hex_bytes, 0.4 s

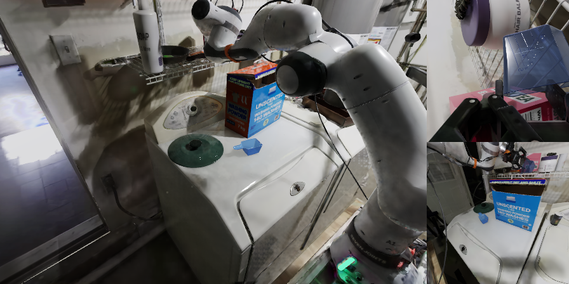R 38 195 1120, 23 45 86, -5 89 -45, 54. Camera 566, 0 58 81, 100 -1 0

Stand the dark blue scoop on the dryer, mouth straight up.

8027FB7FD80080080062D
